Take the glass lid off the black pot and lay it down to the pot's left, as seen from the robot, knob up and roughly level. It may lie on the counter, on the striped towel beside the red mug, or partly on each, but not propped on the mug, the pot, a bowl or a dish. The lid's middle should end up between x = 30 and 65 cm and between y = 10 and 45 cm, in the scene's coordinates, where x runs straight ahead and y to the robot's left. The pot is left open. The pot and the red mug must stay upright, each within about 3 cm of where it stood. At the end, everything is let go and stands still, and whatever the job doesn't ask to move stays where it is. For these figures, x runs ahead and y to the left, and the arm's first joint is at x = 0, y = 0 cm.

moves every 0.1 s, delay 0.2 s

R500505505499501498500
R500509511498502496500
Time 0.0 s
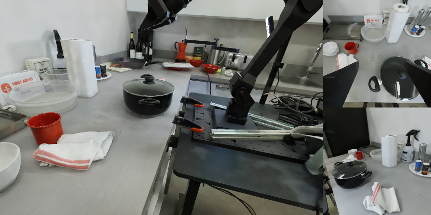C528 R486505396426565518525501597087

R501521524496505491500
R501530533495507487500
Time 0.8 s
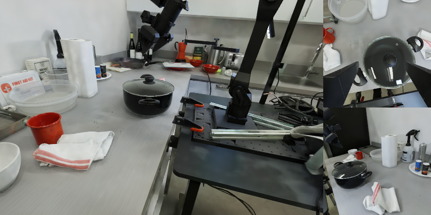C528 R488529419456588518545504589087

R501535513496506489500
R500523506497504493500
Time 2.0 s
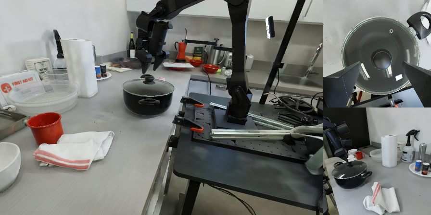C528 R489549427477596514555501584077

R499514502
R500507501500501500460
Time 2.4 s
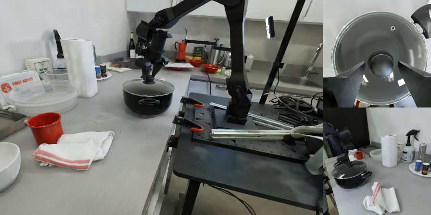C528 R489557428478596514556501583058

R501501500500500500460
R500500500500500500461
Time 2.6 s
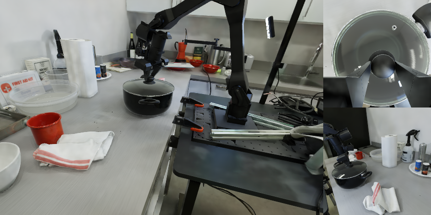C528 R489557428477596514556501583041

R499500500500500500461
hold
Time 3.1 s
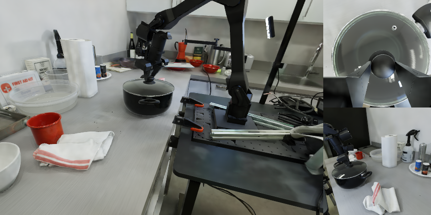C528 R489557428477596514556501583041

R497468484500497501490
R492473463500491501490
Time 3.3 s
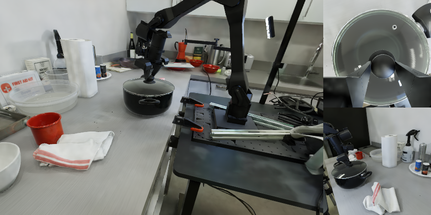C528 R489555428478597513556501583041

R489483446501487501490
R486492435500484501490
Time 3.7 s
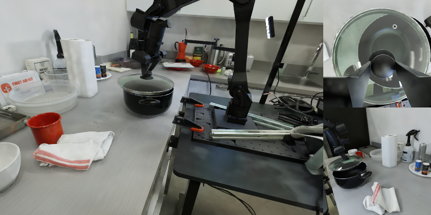C528 R486547412477597510544501590041

R483497434501483501490
R484497434500484501490
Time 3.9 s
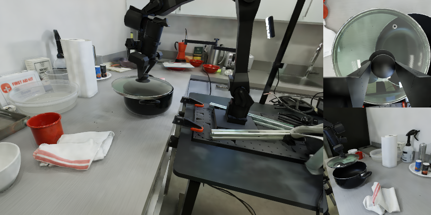C528 R483547399476597507533501594041

R484497434500484501490
R485498434500484501490
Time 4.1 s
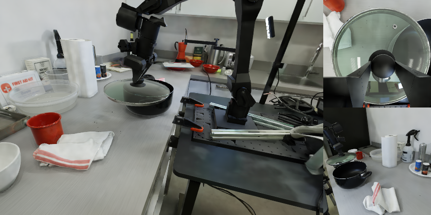C528 R480547386475597505521501598041

R487498432500483501490
R490500432500483500490
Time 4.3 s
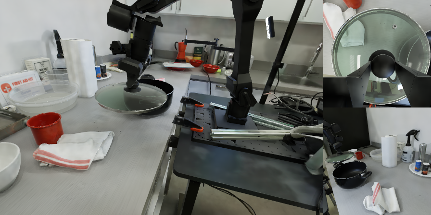C528 R477547373474597502510501599041

R492499432500483501490
R494500432500483501490
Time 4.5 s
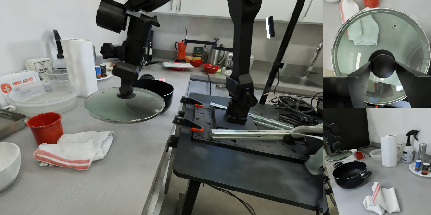C528 R474548360475597499498500600041

R495502432500483501490
R496504432500484501490
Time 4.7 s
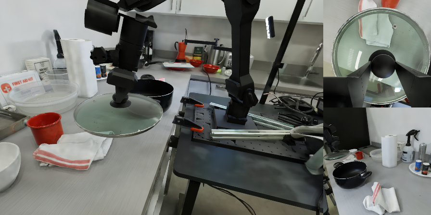C528 R473548347475597496486500599041

R498506431499483501490
R497510432499483501490
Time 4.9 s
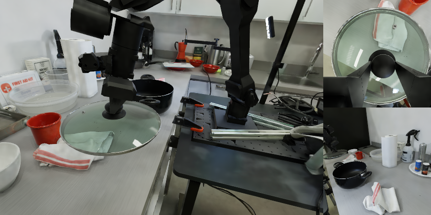C528 R472550334476597494475500597041

R497512433499483501490
R496520438500484501490
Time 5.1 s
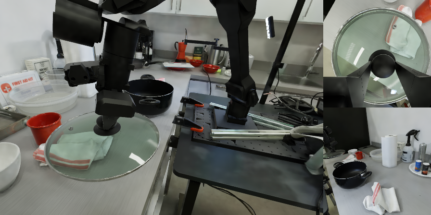C528 R471552321477597491465500593041

R495525442499484501490
R495528458499487501490
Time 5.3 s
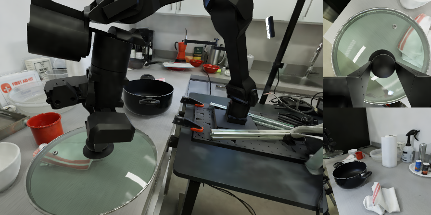C528 R471556308478597488454501589041

R496529471500491501490
R497521486499496501490
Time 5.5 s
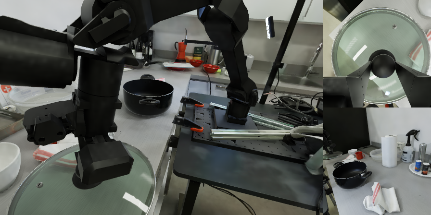C528 R470563298480597486445501583041

R498514493
R499504498
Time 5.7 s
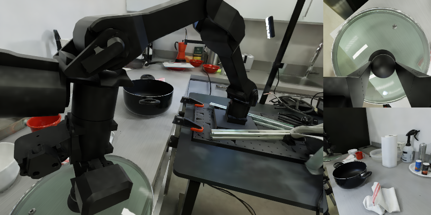C528 R470569294481597485440501580041

R499498498
R500496498
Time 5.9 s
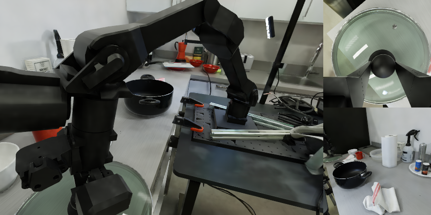C528 R469572293481597484440501580041

R499496499
R499496498
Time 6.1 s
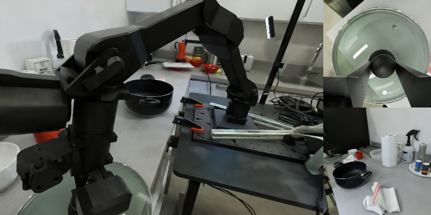C528 R469572293481597484440501580041

R499496498
R499496498
R500498499
hold
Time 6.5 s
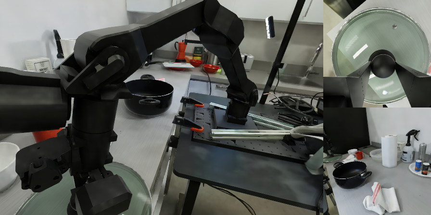C528 R469572293480597484440501580041

hold
hold
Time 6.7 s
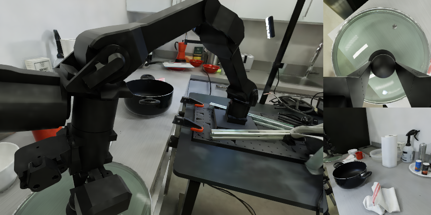C528 R469571293480597484440501580041

hold
R500507500
R500515500
R500521501
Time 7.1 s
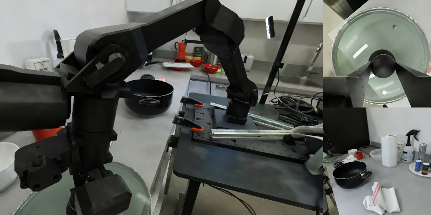C528 R469572293480597484440501580041

R500523500
R500518500
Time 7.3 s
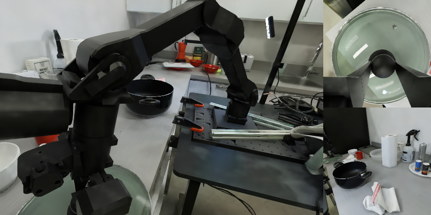C528 R469575293480597483440501580041

R500514500
R500507501
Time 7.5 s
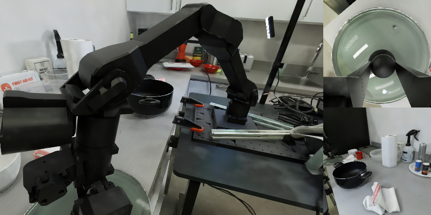C528 R469579293480597484440501580041

R500503500
hold
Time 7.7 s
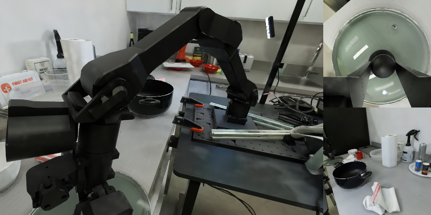C528 R469581293480596483440501580040

R501502501
hold
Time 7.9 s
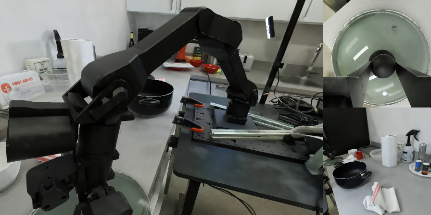C528 R469581293480596483440501580040

R501502501
hold
hold
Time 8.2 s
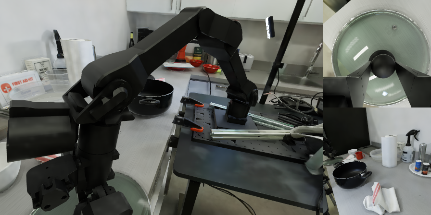C528 R469581293479596483440501580040

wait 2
R500500500500500500521
R500500500501500500521
R500500500501500500520
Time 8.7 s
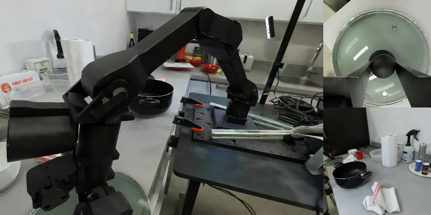C528 R469581293479596483440501580041

hold
hold
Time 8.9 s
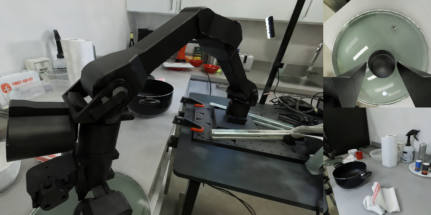C528 R469581293479596483440501580060

hold
hold
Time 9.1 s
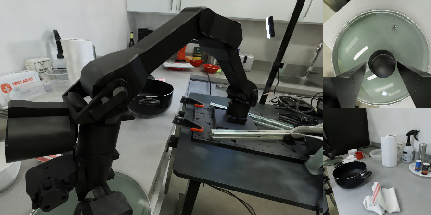C528 R469581293479596484440501580059

hold
R500495500500500500512
R500490501500500500512
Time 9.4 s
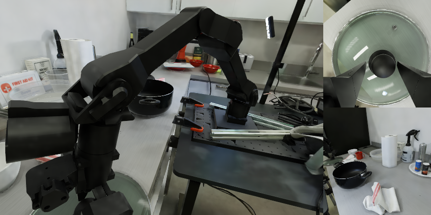C528 R469581293479596484440501580059

R502475501500500500508
R503462502
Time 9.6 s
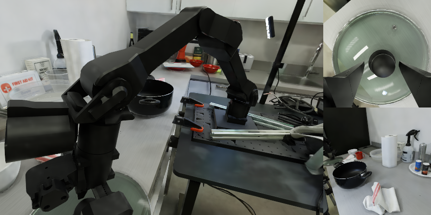C528 R469580293480597484440501580070

R507458505499500500505
R510460508499500500505
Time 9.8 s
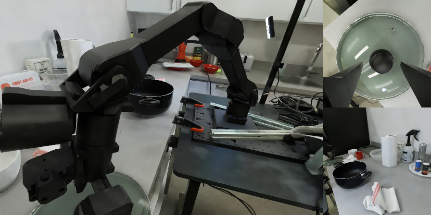C528 R470575293480597484440501580072

R509473508
R507483506
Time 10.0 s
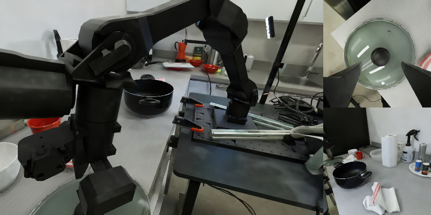C528 R471566294479596483440501580076

R504493502
R501498500
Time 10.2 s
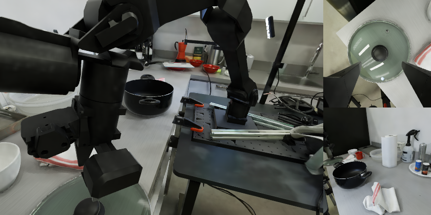C528 R472561295479596483440501580077

hold
hold
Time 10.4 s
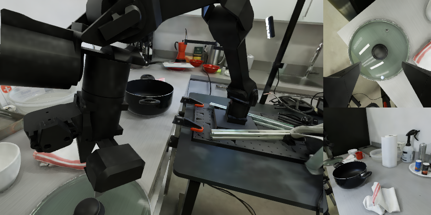C528 R473560296479596483440501580077

hold
hold
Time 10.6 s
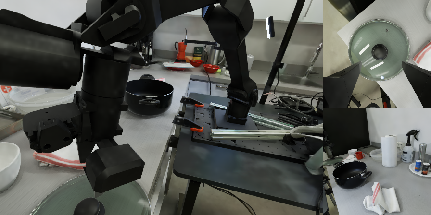C528 R473560296479596483440501580077

hold
hold
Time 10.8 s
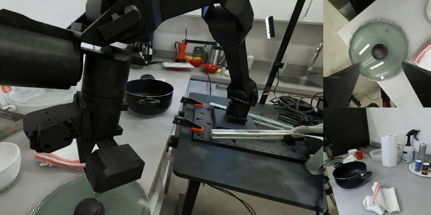C528 R473560296479596483440501580077

hold
hold
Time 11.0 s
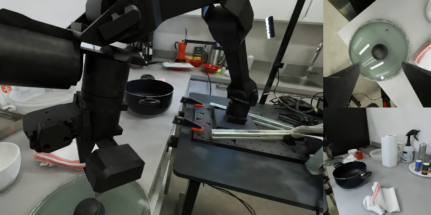C528 R473560296479596483440501580077

hold
hold
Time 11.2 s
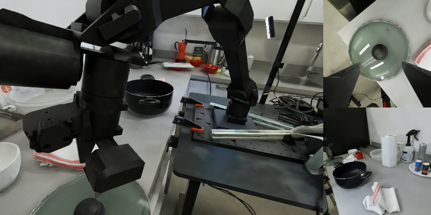C528 R473560296479596483440501580077

hold
hold
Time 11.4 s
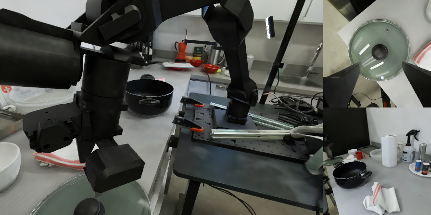C528 R473560296479596483440501580077

hold
hold
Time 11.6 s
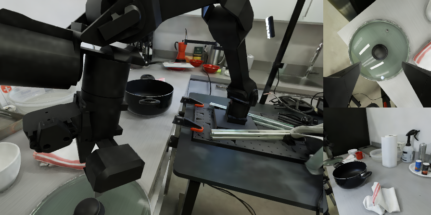C528 R473560296479596483440501580077

done
